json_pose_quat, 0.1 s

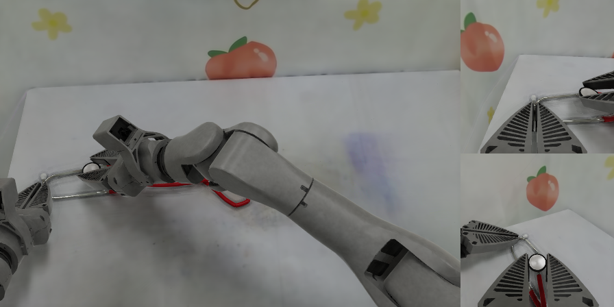R 526 210 49, 36 69 -62, 89 -46 0, 34. L 505 311 19, 82 2 -57, 2 -100 0, 5. Camera 31 -21 828, 55 -4 -84, -7 -100 0
{"right": {"position": [0.526, 0.210, 0.049], "rotation": [0.224, -0.771, -0.466, -0.371], "gripper": 0.034}, "left": {"position": [0.505, 0.311, 0.019], "rotation": [0.005, -0.886, -0.008, -0.464], "gripper": 0.005}}

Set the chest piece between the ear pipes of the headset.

{"right": {"position": [0.520, 0.230, 0.052], "rotation": [0.229, -0.768, -0.465, -0.376], "gripper": 0.000}, "left": {"position": [0.506, 0.311, 0.019], "gripper": 0.000}}
